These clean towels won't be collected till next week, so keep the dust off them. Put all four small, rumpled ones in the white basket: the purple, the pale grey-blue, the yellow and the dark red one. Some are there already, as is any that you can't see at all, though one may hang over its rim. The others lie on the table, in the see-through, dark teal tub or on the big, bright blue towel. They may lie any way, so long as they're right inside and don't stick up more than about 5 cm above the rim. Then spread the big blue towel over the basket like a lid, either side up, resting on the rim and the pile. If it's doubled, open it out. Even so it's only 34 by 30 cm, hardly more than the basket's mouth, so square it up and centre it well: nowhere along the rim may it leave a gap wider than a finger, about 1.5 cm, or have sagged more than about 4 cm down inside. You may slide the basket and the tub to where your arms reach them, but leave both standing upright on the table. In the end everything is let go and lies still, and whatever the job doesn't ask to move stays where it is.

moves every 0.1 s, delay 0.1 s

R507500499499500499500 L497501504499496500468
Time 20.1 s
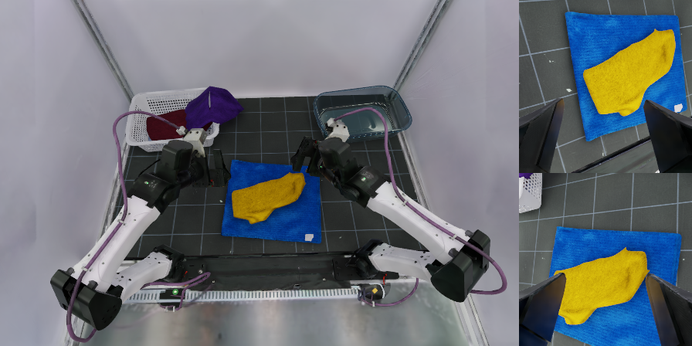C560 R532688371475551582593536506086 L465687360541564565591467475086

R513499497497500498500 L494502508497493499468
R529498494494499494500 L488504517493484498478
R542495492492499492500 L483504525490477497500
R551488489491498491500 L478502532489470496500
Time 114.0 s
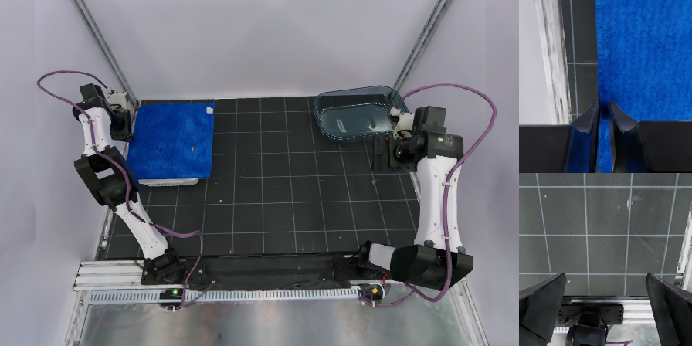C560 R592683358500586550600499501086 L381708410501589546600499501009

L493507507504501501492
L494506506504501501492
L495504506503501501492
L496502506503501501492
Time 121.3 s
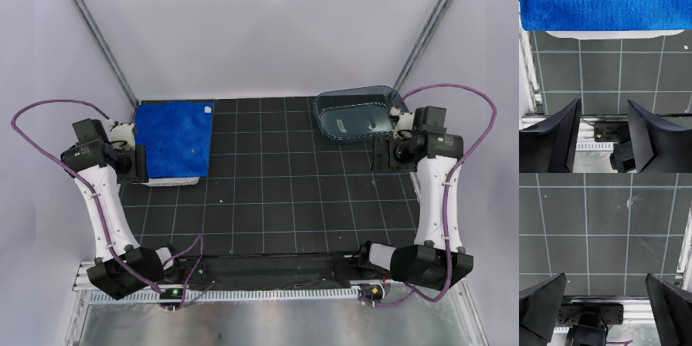C560 R592683358500586550600499501086 L409680354501588547600499499049

done
